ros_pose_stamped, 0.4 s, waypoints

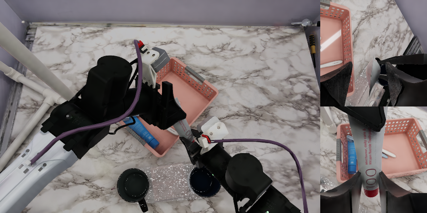R 277 -67 192, 74 61 -27, 64 -77 3, 26. L 328 -28 254, 36 -82 -45, -59 -57 57, 55. Camera 148 0 756, 34 1 -94, 2 -100 0
right_pose: {position: {x: 0.2772, y: -0.0665, z: 0.1921}, orientation: {x: -0.745, y: -0.281, z: -0.572, w: 0.195}}
right_gripper: {position: 0.0263}
left_pose: {position: {x: 0.3278, y: -0.0280, z: 0.2538}, orientation: {x: 0.829, y: -0.194, z: 0.316, w: 0.420}}
left_gripper: {position: 0.0551}

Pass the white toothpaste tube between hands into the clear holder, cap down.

right_pose: {position: {x: 0.2766, y: -0.0669, z: 0.1914}, orientation: {x: -0.745, y: -0.282, z: -0.573, w: 0.196}}
right_gripper: {position: 0.0000}
left_pose: {position: {x: 0.3278, y: -0.0260, z: 0.2558}, orientation: {x: 0.829, y: -0.185, z: 0.313, w: 0.425}}
left_gripper: {position: 0.0146}
